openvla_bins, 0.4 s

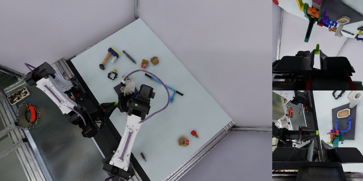R -83 75 711, -62 -16 77, 78 -25 58, 29. L -125 89 762, 78 -23 58, -58 -61 54, 17. Camera 955, 0 -26 -97

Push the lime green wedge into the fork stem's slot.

122 119 137 130 135 128 85 128 127 127 128 129 127 7
